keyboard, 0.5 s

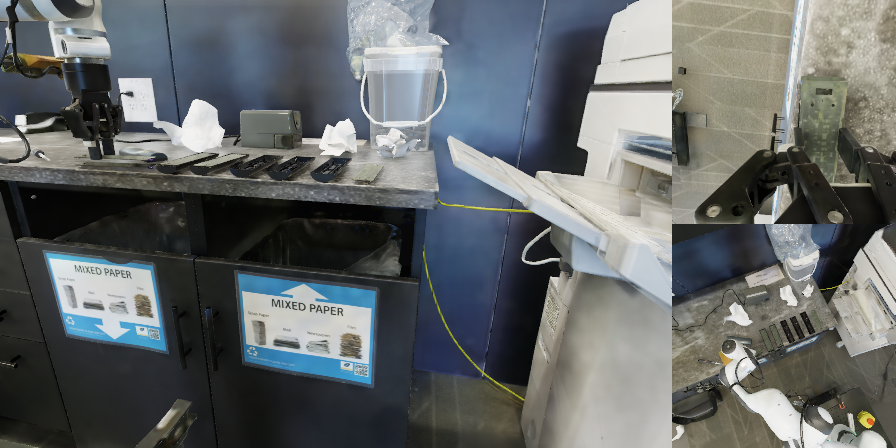R -468 118 768, -1 100 0, 12 0 99, 36. Camera 149, 0 33 94, 100 -1 0

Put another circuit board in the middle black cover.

> d58 r13 s6 q18 x36
